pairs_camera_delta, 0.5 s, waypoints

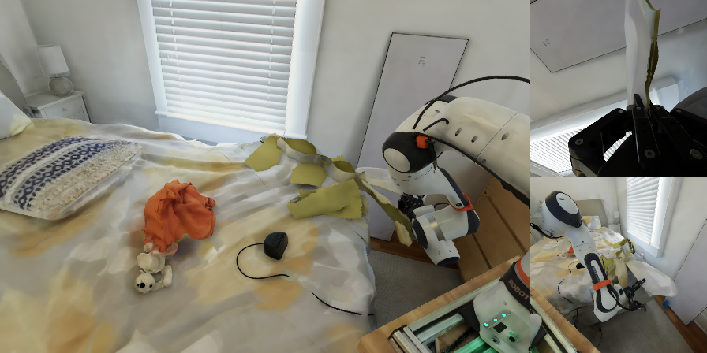R 573 60 1153, -3 -62 79, -41 72 56, 7. Camera 712, 4 -83 -56

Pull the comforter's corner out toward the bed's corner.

position x=-2 y=-3 z=-2 rotation rx=+0.0 ry=-1.2 rz=+1.0 grip=-7
